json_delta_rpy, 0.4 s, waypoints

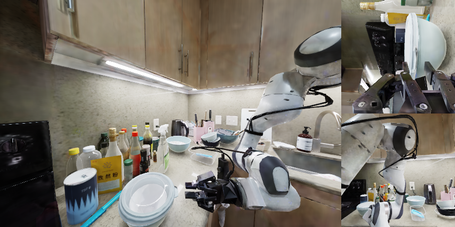R 430 279 93, 48 88 2, 1 2 -100, 32. Camera 176 480 391, 89 -46 -7, -46 -89 0

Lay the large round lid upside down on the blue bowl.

{"arm": {"position": {"x": -27.0, "y": -45.1, "z": 28.3}, "rotation": {"roll": -0.8, "pitch": 0.7, "yaw": 0.2}, "grip": 0.37}}
